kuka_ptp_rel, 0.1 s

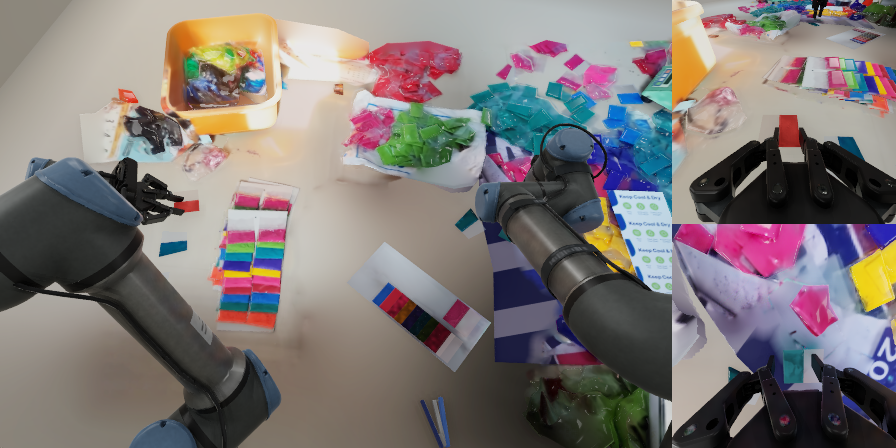R joints -75 -126 -89 -55 90 35, 683 -267 19, 0 0 -100, -35 -94 0, 57. L joints -33 -124 -99 -79 50 133, 528 566 27, 32 -69 -65, -91 -42 0, 32. Camera 62 44 996, 46 11 -88, 23 -97 0

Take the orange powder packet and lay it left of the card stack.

R: PTP_REL {A1 0.00, A2 -0.02, A3 -0.01, A4 0.09, A5 0.00, A6 -0.01}
R: GRIP(57.4)
L: PTP_REL {A1 0.00, A2 -0.05, A3 -0.08, A4 0.12, A5 0.00, A6 0.00}
L: GRIP(0.2)
